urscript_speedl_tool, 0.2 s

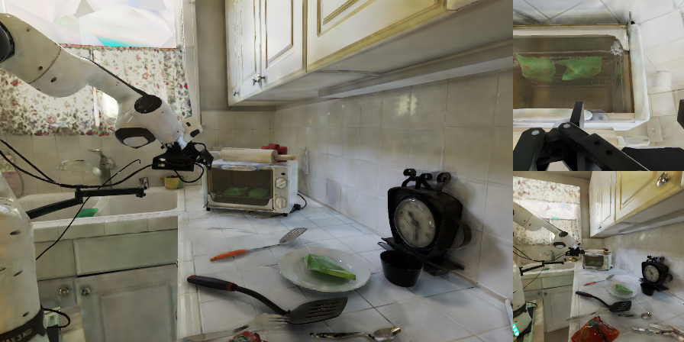R -213 143 1045, 23 61 76, -96 0 29, 87. Camera 350, 0 15 99, 100 2 0

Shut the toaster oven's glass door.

halt
